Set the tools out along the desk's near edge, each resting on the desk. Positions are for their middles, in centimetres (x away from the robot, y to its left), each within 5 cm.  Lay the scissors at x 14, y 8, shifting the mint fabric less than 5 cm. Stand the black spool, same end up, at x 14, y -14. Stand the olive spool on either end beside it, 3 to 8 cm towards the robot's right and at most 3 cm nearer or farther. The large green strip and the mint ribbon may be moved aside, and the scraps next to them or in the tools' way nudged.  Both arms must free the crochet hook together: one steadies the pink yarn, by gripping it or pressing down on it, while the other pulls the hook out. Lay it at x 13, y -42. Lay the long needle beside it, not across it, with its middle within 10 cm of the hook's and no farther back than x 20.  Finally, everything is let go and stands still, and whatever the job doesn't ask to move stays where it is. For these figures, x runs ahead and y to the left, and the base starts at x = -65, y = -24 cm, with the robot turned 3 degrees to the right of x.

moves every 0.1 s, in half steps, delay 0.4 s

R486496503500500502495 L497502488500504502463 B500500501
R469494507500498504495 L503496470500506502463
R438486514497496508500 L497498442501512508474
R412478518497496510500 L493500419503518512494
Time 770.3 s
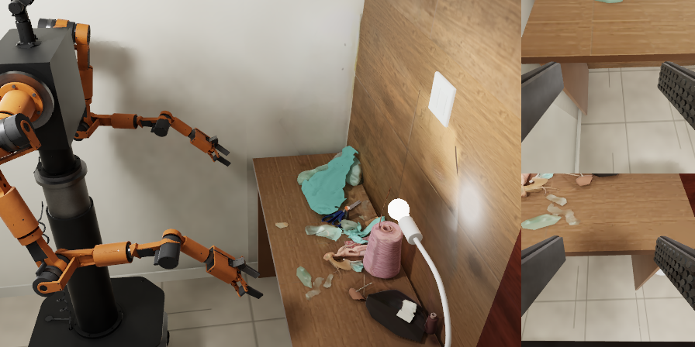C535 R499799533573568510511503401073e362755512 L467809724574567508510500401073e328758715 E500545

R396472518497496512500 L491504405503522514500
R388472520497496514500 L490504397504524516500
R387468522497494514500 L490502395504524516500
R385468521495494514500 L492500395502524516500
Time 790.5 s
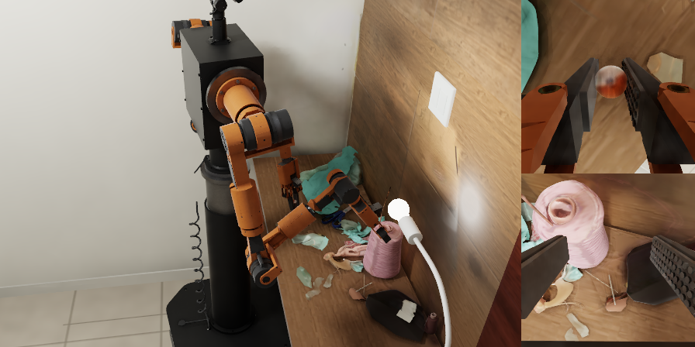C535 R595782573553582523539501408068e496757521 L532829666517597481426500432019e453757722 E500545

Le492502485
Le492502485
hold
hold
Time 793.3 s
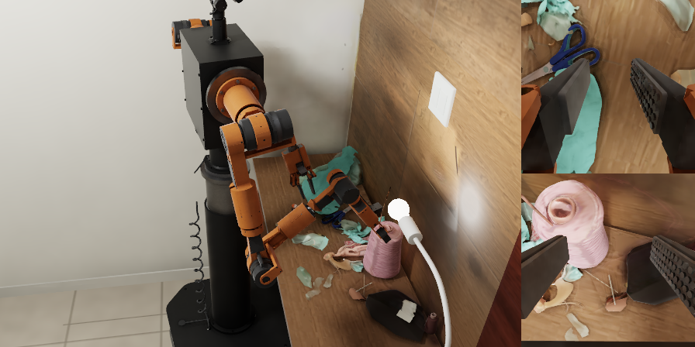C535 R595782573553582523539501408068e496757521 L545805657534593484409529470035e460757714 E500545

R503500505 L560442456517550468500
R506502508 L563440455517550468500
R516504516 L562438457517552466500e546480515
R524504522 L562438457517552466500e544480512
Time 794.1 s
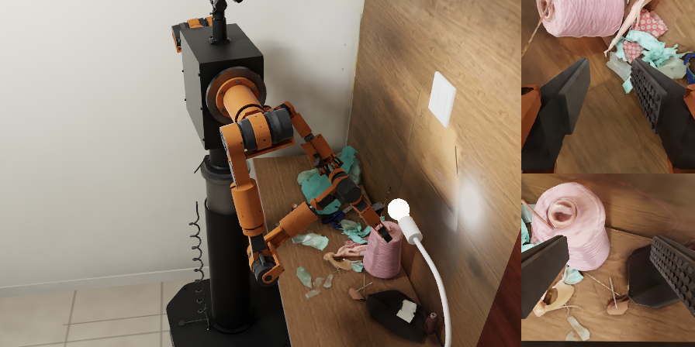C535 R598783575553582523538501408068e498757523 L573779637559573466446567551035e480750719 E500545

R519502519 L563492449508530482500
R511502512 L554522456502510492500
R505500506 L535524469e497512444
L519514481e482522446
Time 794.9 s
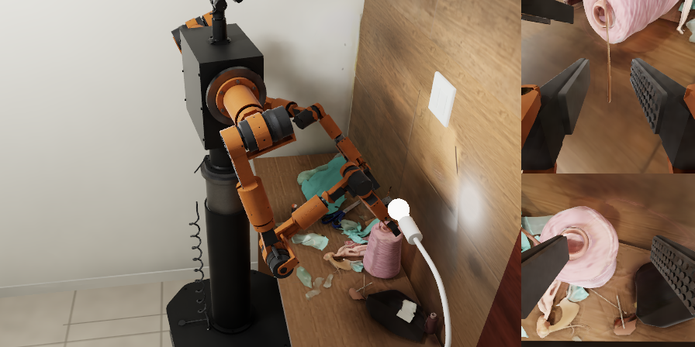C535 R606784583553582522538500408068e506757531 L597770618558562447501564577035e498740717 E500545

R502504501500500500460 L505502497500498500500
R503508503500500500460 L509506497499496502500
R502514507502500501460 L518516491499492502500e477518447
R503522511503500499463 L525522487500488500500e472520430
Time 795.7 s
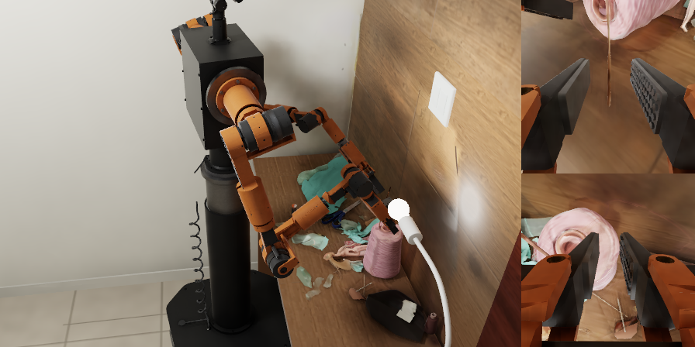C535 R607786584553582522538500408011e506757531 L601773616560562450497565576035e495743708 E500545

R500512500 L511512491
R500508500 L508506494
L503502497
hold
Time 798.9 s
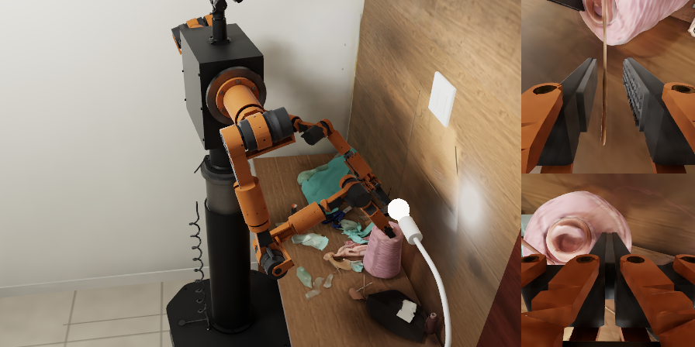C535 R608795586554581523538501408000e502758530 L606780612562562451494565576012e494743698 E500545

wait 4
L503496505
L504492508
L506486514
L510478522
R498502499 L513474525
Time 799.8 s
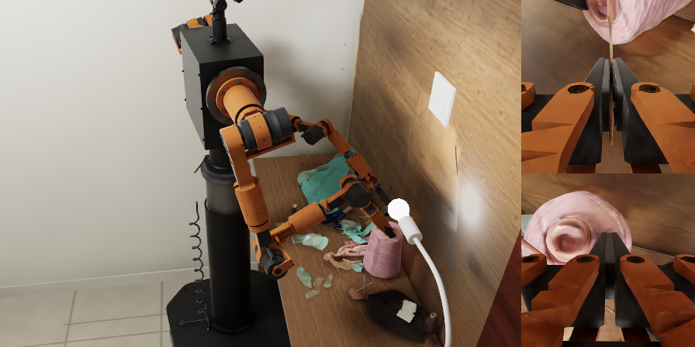C535 R608795586554581523538501408000e502758530 L606779611562562451495565575003e495743699 E500545

L513472525
L512470529
L514470530
L494472525
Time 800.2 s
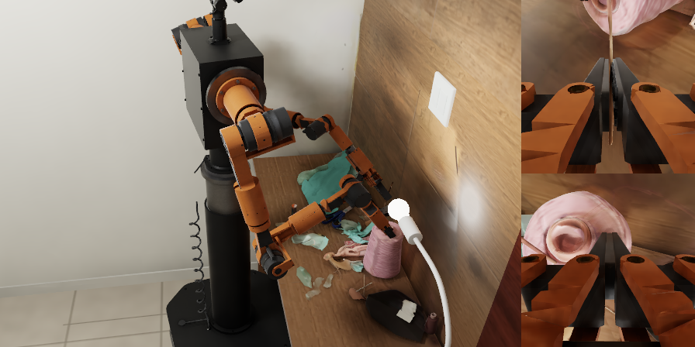C535 R608795586554581523538501408000e502758530 L608776614561562451494566575003e496742701 E500545

L470474522
L467488511
L469502499
L482502496
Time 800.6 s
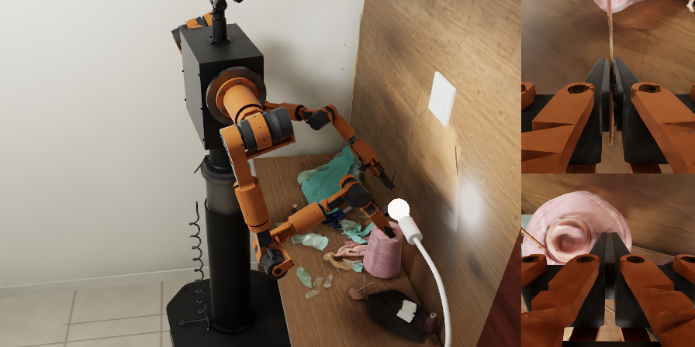C535 R608795586554581523538501408000e502758530 L610769621562562451495565576003e499740705 E500545

L496502501
hold
hold
hold
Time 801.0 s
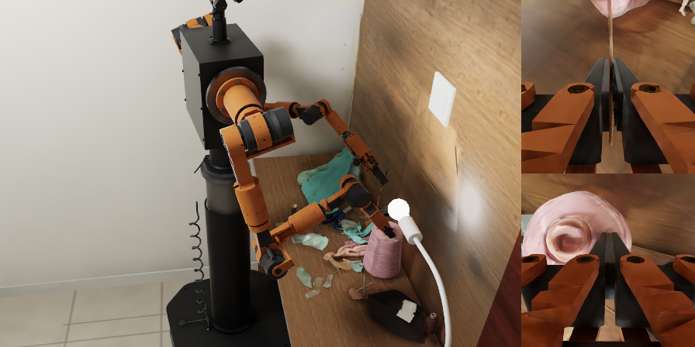C535 R608795586554581523538501408000e502758530 L605767623562562451494565576003e496742708 E500545

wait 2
L486502498
L472502495
L440506491
L411508489
L396528484498494514498e423540459
L392544483496488526498e421536439
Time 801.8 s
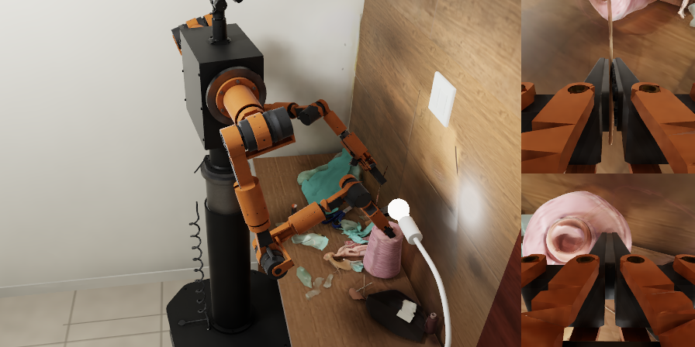C535 R608795586554581523538501408000e502758530 L603766623562561451494565575003e493744708 E500545

L401558481491480541498
L411572482487474553498
L421572479487474555498
L426574481488474557498
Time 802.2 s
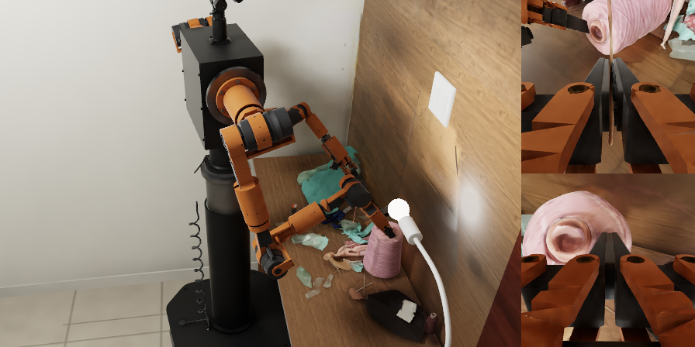C535 R608795586554581523538501408000e502758530 L583771620559565453487565575003e481751703 E500545

R498504499 L428574481488472557498
L428572481488472557498e506494487
L428572481486472556498e516496509
L431572485489474555498
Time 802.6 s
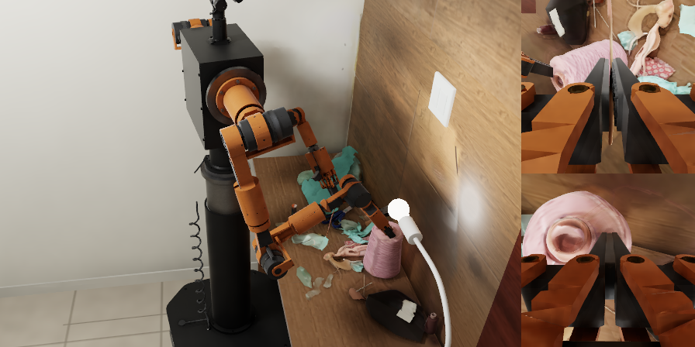C535 R608795586554581523538501408000e502758530 L564786616540581456449559563003e473753690 E500545

L430576482489474555498
L429574480487474553498e507500513
L441574481489480541498e513504533
L457576489493488527498
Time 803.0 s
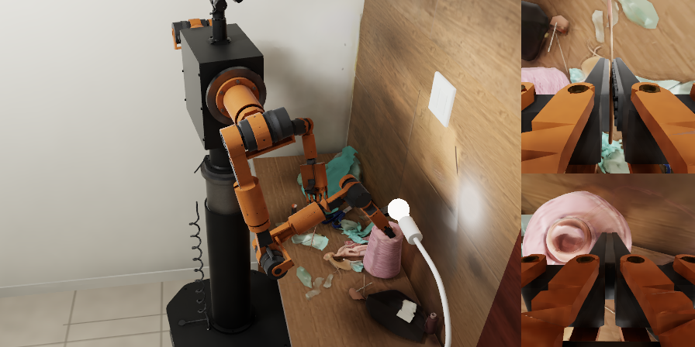C535 R608795586554581523538501408000e502758530 L549802612512588454416534543003e473752685 E500545

L469570486497494516498
L480564485e509502526
L485558487e514504536
R497502501 L485558493
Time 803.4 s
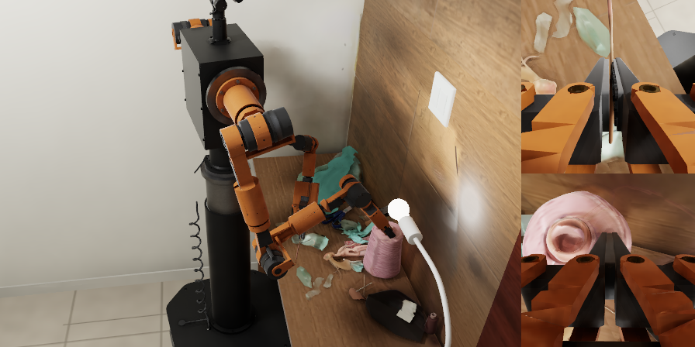C535 R608795586554581523538501408000e502758530 L534819609489584447403503526003e473752686 E500545

L493540496
L498522499
L500512500e514498521
L500508500e516498524
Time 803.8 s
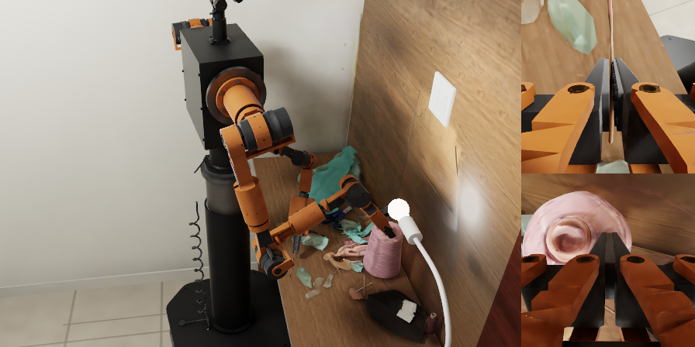C535 R608795586554581523538501408000e502758530 L529833606486583446403499524003e475752689 E500545

L501504503
hold
hold
hold
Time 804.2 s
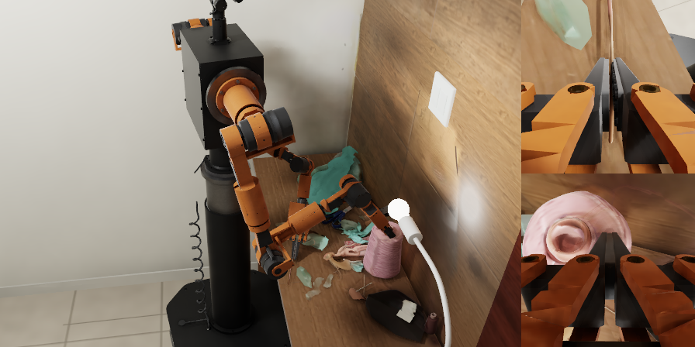C535 R608795586554581523538501408000e502758530 L529838605486583446403499524003e476751691 E500545

R499494497499500502515 L498500499500498500524
R497486497499500502515 L500500500500498500524
R488470490503510503513 L500502500500500500519
R480456483505520506500
R469468480509542511500 L499488502501490503500
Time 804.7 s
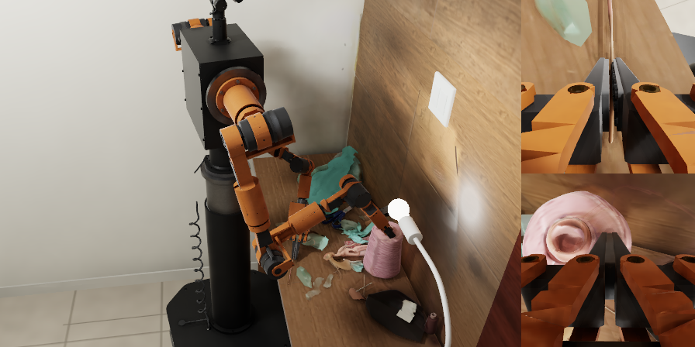C535 R607795586554581523538501408001e502758530 L529838605486583446403499524005e477751692 E500545

R458486474514560517500 L499478504503482505500e481510515
R455492475514560517500 L498458508505462510500e458516512
R455494475514562517500 L500438515510444516500
R455494477513562519500 L500434519511438518500
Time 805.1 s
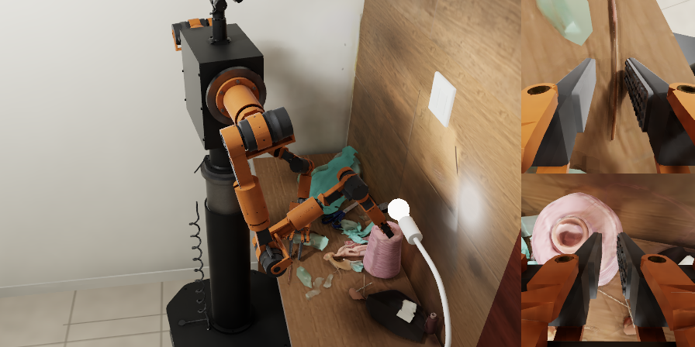C535 R603789583553583518525505403013e501757535 L529837605487583446402499521025e476752692 E500545

R455494477513562519500e503488549 L505434523511432518500
R462498480515562517500e515490532 L519454533511430518500
R469504480514560517500 L532472546511430518500e479500479
R475512488514560517500 L545486556511430518500e502498492
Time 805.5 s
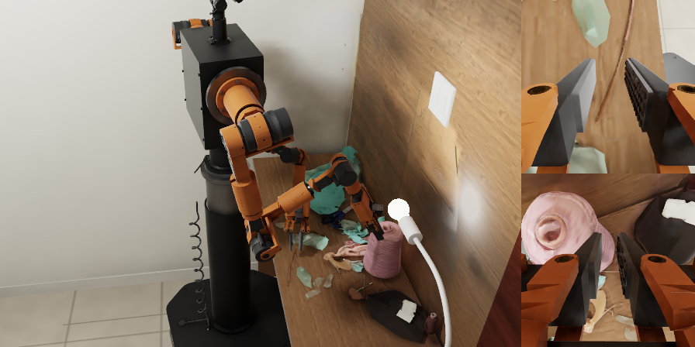C535 R594788577546589503476515404013e495755551 L530827608497586448402489487025e467755692 E500545

R479518493514562517500e533490523 L555498566511432518500
R487526500515562517500e543494509 L557502566511430518500
R499534502514560517500 L555502564510428520500e534488486
R506540508513560519500 L557502566510430520500e553486498
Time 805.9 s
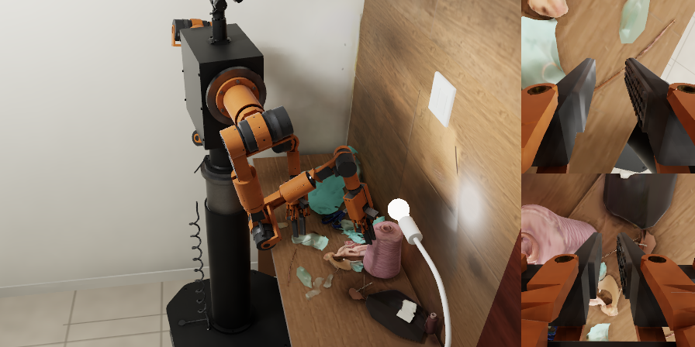C535 R586788572532594494432519429013e497752561 L535818616510590458426478436025e458755684 E500545

R508546513515560519500e548490509 L560502569513432519500
R512560516514560517500e543498491 L557502566513430519500
R513572512512556516500 L559500567511430518500e586476534
R511582512508532509500 L560500569511432518500e596470541
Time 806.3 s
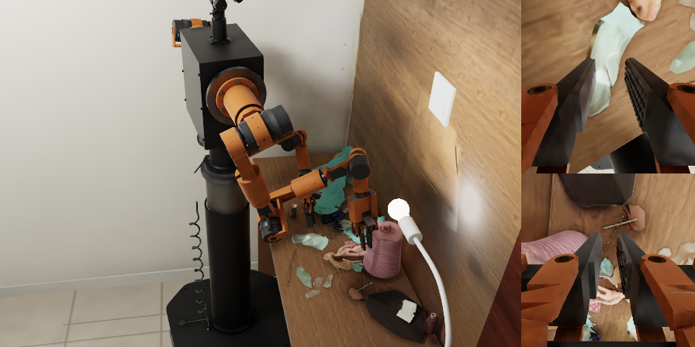C535 R584795571515599493405513472013e504750567 L547818630515595473476477406025e464753680 E500545

R511588512503510503500e503512471 L560502569513432519500
R507584511e504516459 L556518562512436516500
R509578505 L550536556510444516500e592446535
R505554504 L530548532506470508500e561464532
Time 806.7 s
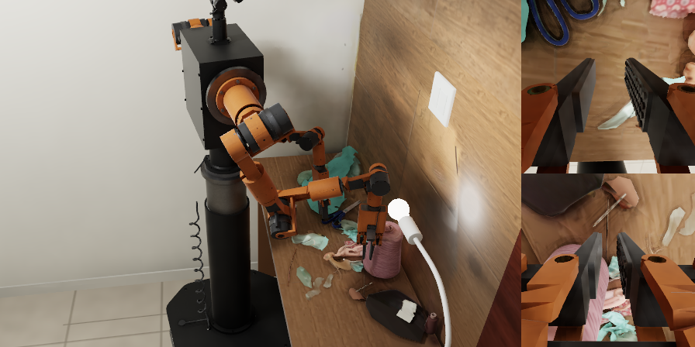C535 R587809574501600499401501516013e512748568 L559819645511599490533487406025e480748683 E500545

R503530503 L511556512502494501500
R502514501e505508477 L501544503
Re507510473 L500524500
L498512499e513494519
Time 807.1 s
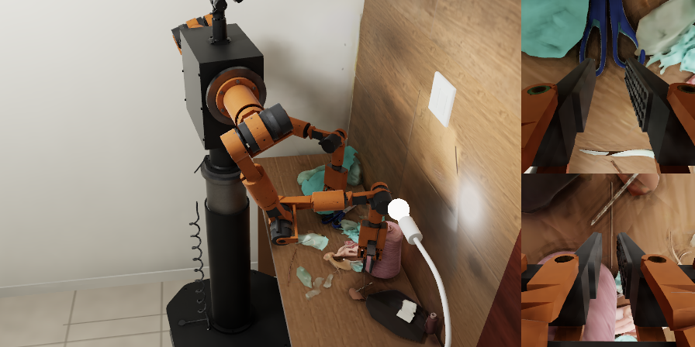C535 R588826576500600500402500519013e513750563 L569825658500600500571500430025e498739688 E500545

Le512494521
L501500504
hold
hold
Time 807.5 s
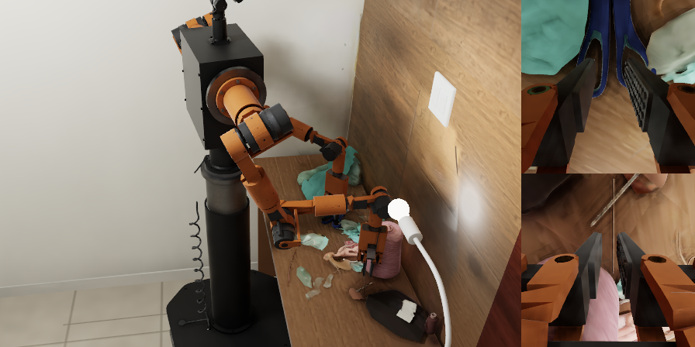C535 R589829576500600500402500519013e514751560 L569833659499600501572501431025e501737690 E500545

hold
R497506503 L501506498499498502500
R494512505500496500500 L503512499499494502500
R496520505 L503514499
R496528505 L501518498e514492515
R497528503e501508477 L501518498e515490517
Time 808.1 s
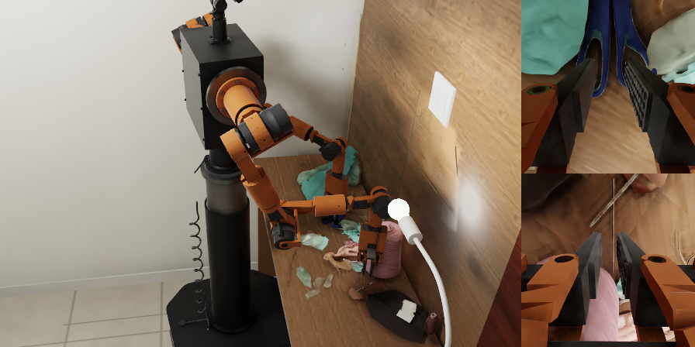C535 R589829576500600500402500519013e514751560 L569834659499600501572501431025e502737693 E500545

R500526500e504508474 L503518503
R501520496 L502512501
R500514500 L497512503
R500506500 L500504500
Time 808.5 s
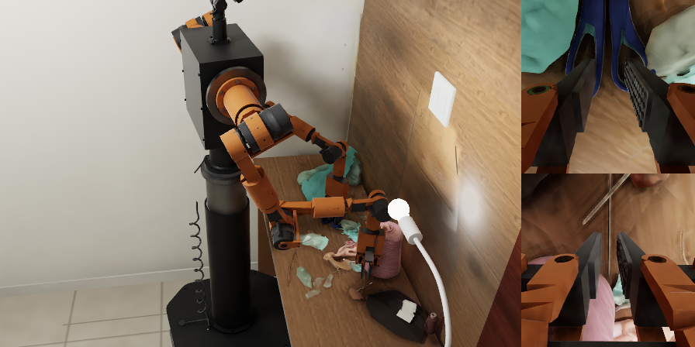C535 R588834578500600500402500517013e513751559 L570836658499600500574501433025e504735693 E500545

hold
hold
hold
R503500499
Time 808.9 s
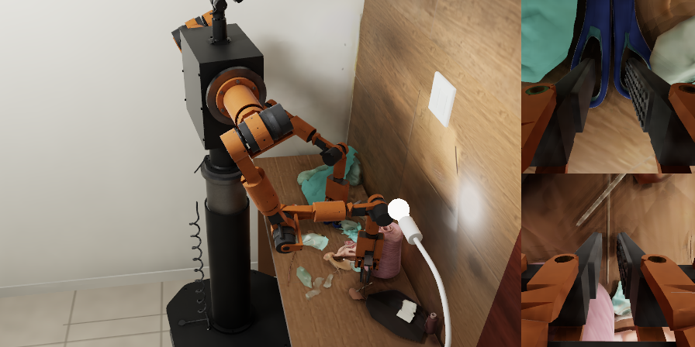C535 R588837578500600500401500517013e514752556 L570839659499600500574501433026e506734693 E500545

R504502499
R502504501
R500506500
R500506500
R500506500e503504484
R500506500e504504482
